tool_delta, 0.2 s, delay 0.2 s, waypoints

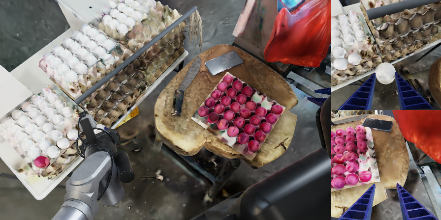R 545 724 381, -47 71 53, 75 0 66, 44. L -232 747 248, -32 66 68, 90 -1 43, 40. Camera 984, 0 91 40, 100 0 0

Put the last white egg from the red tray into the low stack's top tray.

R500500500500500500499 L538400561527501478494
